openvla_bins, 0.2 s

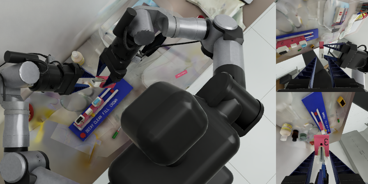R -131 -44 1248, -46 57 68, 47 81 -36, 50. L -171 -39 1209, 61 0 79, 52 -76 -40, 41. Camera 1439, 0 -19 -98

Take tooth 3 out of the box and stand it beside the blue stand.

128 128 128 128 128 128 22 132 128 132 128 128 128 98
